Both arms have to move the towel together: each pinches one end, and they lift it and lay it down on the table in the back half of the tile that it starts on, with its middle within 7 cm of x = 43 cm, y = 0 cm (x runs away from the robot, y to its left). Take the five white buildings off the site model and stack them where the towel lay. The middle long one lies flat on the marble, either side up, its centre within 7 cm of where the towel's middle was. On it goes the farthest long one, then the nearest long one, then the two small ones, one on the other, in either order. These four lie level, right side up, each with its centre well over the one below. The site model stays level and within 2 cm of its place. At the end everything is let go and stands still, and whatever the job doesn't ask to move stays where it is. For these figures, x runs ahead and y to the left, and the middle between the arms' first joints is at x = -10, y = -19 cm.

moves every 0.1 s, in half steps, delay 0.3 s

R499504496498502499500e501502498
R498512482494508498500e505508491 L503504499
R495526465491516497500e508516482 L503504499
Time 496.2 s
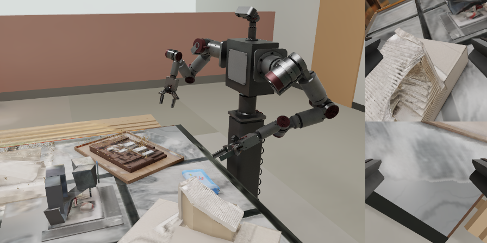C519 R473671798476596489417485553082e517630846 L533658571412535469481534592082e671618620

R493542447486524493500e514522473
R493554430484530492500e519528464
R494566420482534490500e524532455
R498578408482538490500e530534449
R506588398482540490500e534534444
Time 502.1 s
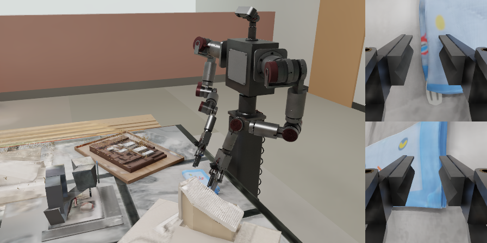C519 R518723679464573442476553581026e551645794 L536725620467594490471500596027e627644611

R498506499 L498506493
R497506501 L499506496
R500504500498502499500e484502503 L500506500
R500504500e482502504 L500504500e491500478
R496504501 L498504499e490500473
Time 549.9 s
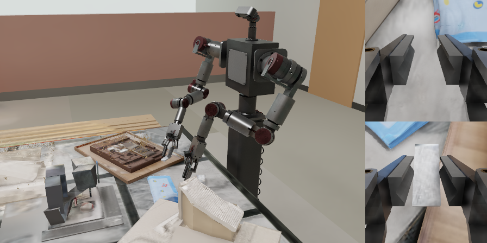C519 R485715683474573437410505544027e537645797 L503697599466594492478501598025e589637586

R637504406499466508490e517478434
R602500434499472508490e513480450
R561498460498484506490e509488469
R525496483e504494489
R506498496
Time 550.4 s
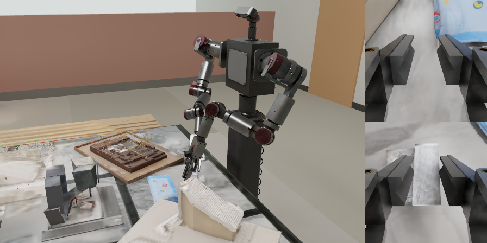C519 R522719656491572432401500513027e541641780 L503697599466594492478501598025e589637586

hold
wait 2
R501504498
R500508500
R500508500
R500508500
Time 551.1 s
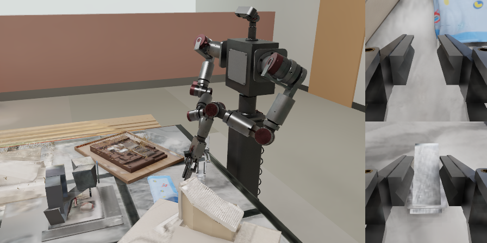C519 R525720654492572431401500511027e541640777 L503697599466594492478501598025e589637586

R501508498e482500498
R501506498e480500497
R497502497
R496504499
R498504499
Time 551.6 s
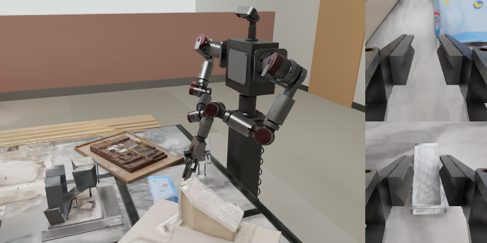C519 R526721653493572431401500511027e540639776 L503697599466594492478501598025e589637586

R500506500
R500504500
R500504500500498500490
R500504500
R498506499
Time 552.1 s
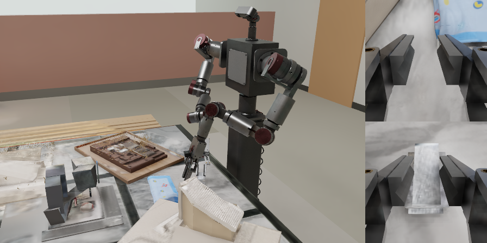C519 R525723653492572431401500511027e538639776 L503697599466594492478501598025e589637586

R501504498
R500504500e486498497
R500504500e484498498
R498502499
hold
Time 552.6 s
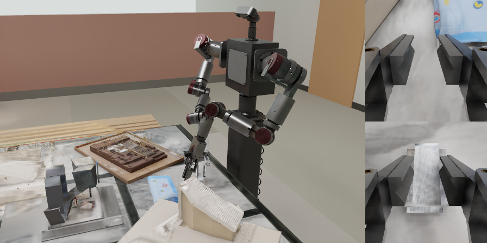C519 R526724653493572431401500510027e537639775 L503697599466594492478501598025e589637586

hold
hold
hold
R500500500500500500521
R498500499500500500521
R498502499500500500516
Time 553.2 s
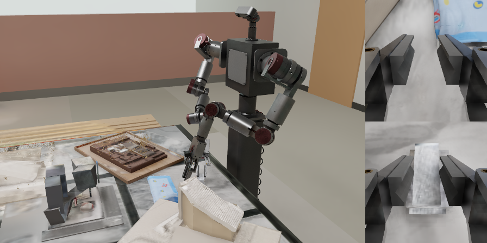C519 R526724653493572431400500509027e536639775 L503697599466594492478501598025e589637586

hold
hold
hold
hold
R500488500
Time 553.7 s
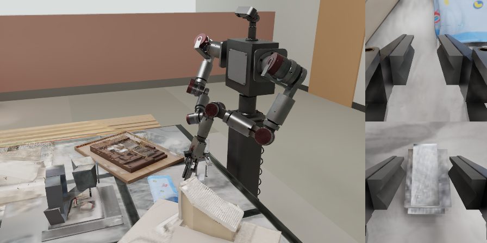C519 R525724653493572431400500510046e536639776 L503697599466594492478501598025e589637586

R502478501
R484450509
R467428522502504501500
R446422534502506501500
R437422541502506501500e460510543
R432422544500506500500e453506539
R430420541499506502500
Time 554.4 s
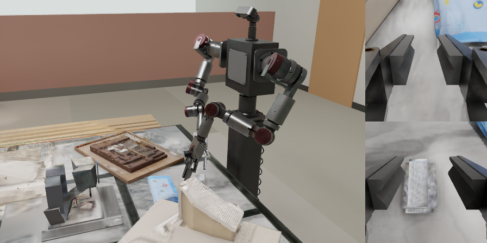C519 R520710656492572431401500511046e533641781 L503697599466594492478501598025e589637586

R459454526
R486488510
hold
hold
hold
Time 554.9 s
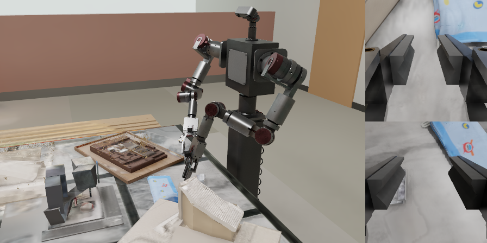C519 R508695664489572431401500516046e525642788 L503697599466594492478501598025e589637586

R480512508502502501500e493498502
R422538530505508498500e474498514
R345564562506520496500e453494530
R274578601504532495500e435490545
R222574642503544497500e425484556
R320540598503530497500e452488534
R313524617500532500500e453484537
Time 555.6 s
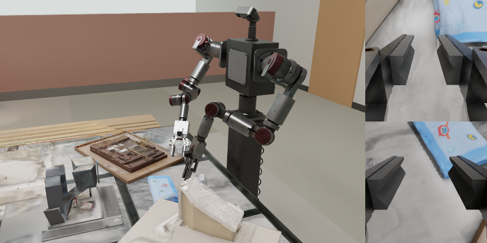C519 R481707675483574435404501527046e519641793 L503697599466594492478501598025e589637586

R255520669497546503500e444478550
R323512631499536504500e461484539
R353498624498532506500e467484535
R344494645498534506500e466480537
R374494625499528504500e470482530
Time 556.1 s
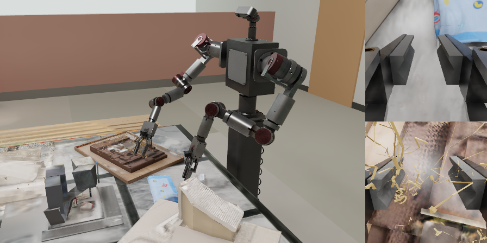C519 R428715710462574445418501557046e506637803 L503697599466594492478501598025e589637586

R448494552497512501500e489492513
R488498511
hold
hold
hold
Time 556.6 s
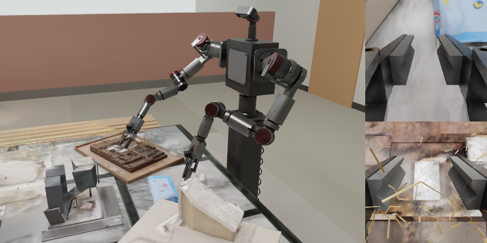C519 R406714730451572451429500570046e500634809 L503697599466594492478501598025e589637586

hold
R500504500
R500508500
R500510500
R500510500
R501508498
R501508498
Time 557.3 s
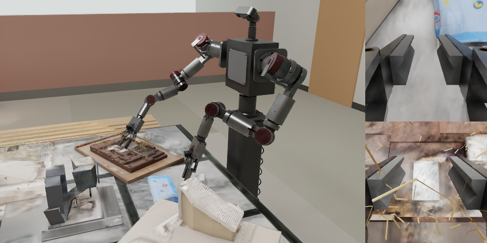C519 R405715730451572451429500570046e500634808 L503697599466594492478501598025e589637586

R501506498
R501506498
R499504497
R500506500502502501500
R500504500
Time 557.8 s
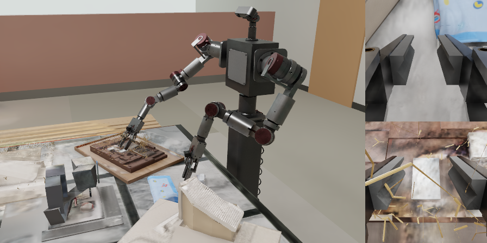C519 R405717730451572450429500570046e500634807 L503697599466594492478501598025e589637586

R500504500
R500504500
R501506498
R501504498
R501504498
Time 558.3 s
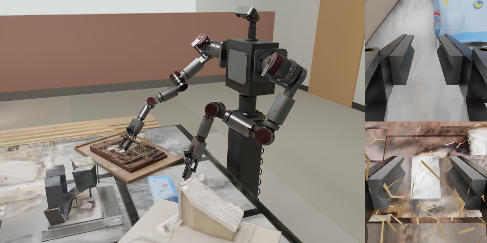C519 R405718730451572452429499571046e501634806 L503697599466594492478501598025e589637586

R500504500
R500504500
R500504500
hold
hold
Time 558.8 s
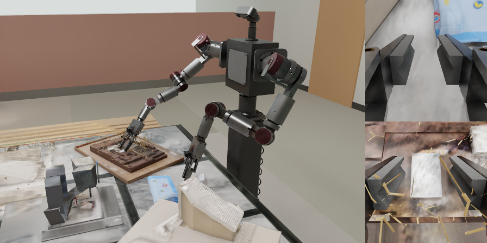C519 R405720730451572452429499571046e501634805 L503697599466594492478501598025e589637586

hold
hold
R501500498500500500472
R500500500500500500472
R500500500500500500481
R500502500500500500488
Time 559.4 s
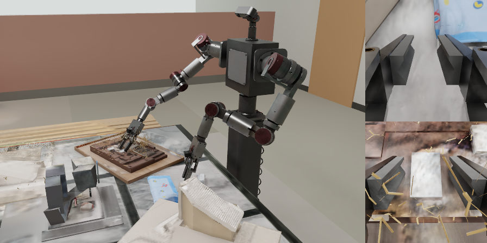C519 R405720730451572451429499571037e501634805 L503697599466594492478501598025e589637586

R500502500500500500488
R500500500500500500488
R500498500
R500496500
R500486500
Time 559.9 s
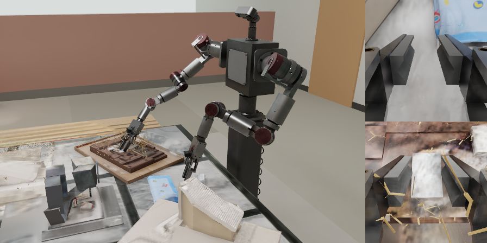C519 R405720730451572451429500571031e501634805 L503697599466594492478501598025e589637586

R502480501
R513456492
R526438486499496502490
R541432480501492503490
R550436477502494501490
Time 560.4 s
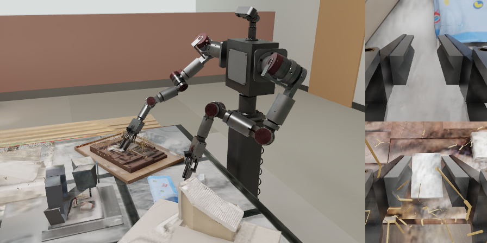C519 R407714728451572451430501571031e501634807 L503697599466594492478501598025e589637586

R552434474504494501490
R552432472502494501490
R529460483
R508490496
hold
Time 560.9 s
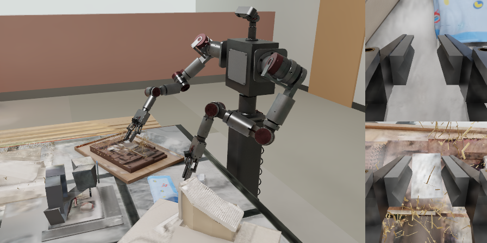C519 R419696721453572449426500567031e504636813 L503697599466594492478501598025e589637586

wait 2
R512510489500498500490e505504493
R549536456501492498490e517510476
R599564410502484494490e534518451
R652584369505474493490e551524427
R700588341503466492490e567522411
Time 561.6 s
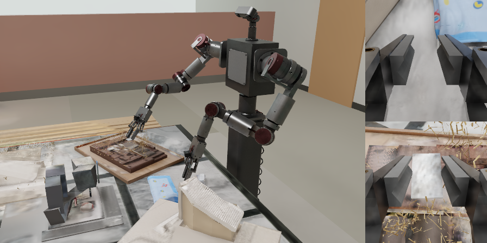C519 R423697717454572448425500566031e508637810 L503697599466594492478501598025e589637586

R739578325500462494490e582518406
R762558325499460497490e592510405
R771532336497456501490e595500410
R763506354495458502490e592492420
R730488381493464502490e580486435
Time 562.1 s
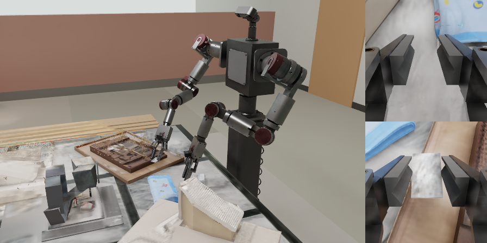C519 R473718679474575439409501541031e523641792 L503697599466594492478501598025e589637586

R681480413493470502490e564486450
R611484448496482501490e540490471
R548492479498494499490e515496488
R510496495
hold
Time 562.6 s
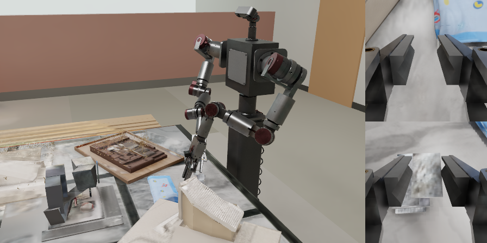C519 R524718653491572431401500513031e540640777 L503697599466594492478501598025e589637586

hold
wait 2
R500506500
R500510500
R501510498
R501508498
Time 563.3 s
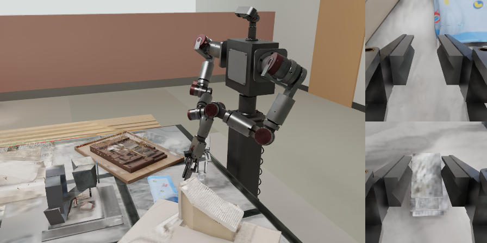C519 R525718653491572431401500513031e541639776 L503697599466594492478501598025e589637586

R500506500
R500506500e485502501
R500506500e483502500
R499504497
R498504499
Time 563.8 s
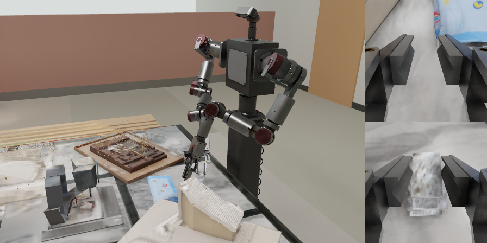C519 R526720652492572431401501513031e540639776 L503697599466594492478501598025e589637586

R500504500
R500504500
R501504498
R501504498
R500504500e485500501
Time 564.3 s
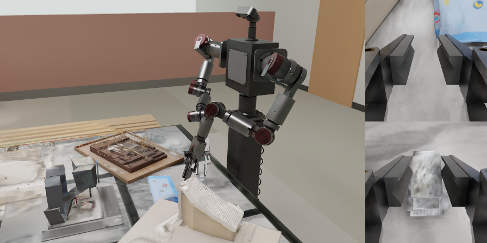C519 R525722653491572431401500513031e538639775 L503697599466594492478501598025e589637586

R500504500e485500501
R496504499
R499504497
R500504500
hold
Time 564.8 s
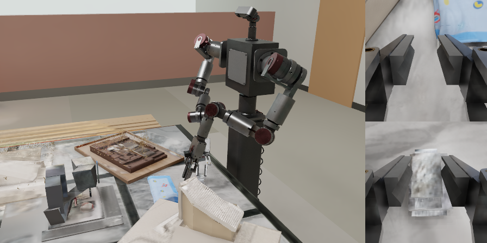C519 R525723653491572431401500513031e537639775 L503697599466594492478501598025e589637586

hold
hold
hold
R500500500499500502515
R500500500499500502515
R500502500500500500512
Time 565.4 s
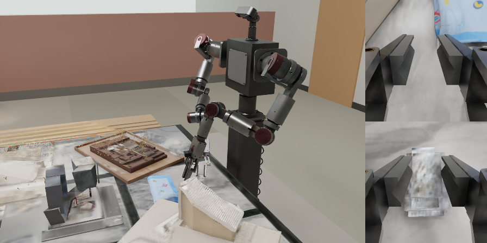C519 R525723653491572431401500513031e537639775 L503697599466594492478501598025e589637586

hold
hold
hold
hold
R500492500
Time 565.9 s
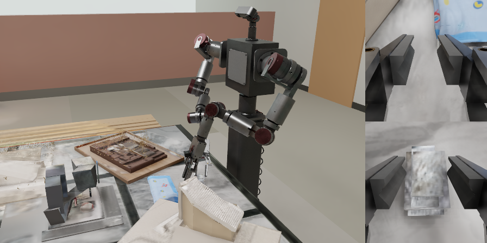C519 R525724653491572431401500513044e537639775 L503697599466594492478501598025e589637586

R500484500
R486458510
R472438520500502500500
R452430530499506502500
R443432535499508502500
R440432538502508501500e458508534
R442430539502506501500e454502528
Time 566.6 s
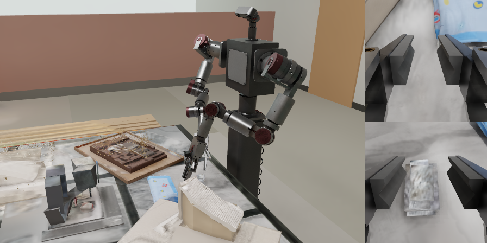C519 R521711655490571431401500514044e534641780 L503697599466594492478501598025e589637586

R460458522
R485490507
hold
hold
hold
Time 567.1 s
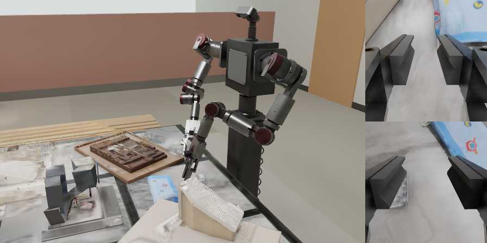C519 R510698662486572432402499519044e528642786 L503697599466594492478501598025e589637586

R486506504500502500500e497500501
R449520512503508499500e486498504
R398534524503516499500e471494505
R344544541503524499500e456492510
R302550562504532499500e447488513
R271548585502540501500e440484515
R251540608499544502500e436480520
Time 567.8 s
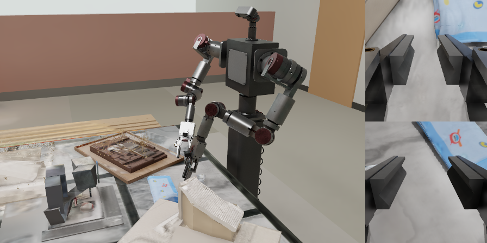C519 R492705666480573434404499528044e523641787 L503697599466594492478501598025e589637586

R244532633499548502500e431476521
R248518651497550501500e431472521
R265506664497550503500e435470522
R293496669494550504500e441470522
R327490662496546505500e450472521
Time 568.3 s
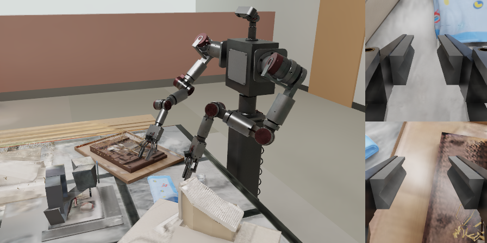C519 R430715696456573447422499563044e508636792 L503697599466594492478501598025e589637586

R365490644497538503500e458474517
R402490610497528503500e468478512
R443492567497518501500e480486508
R478496526500508500500e492494504
R494498504
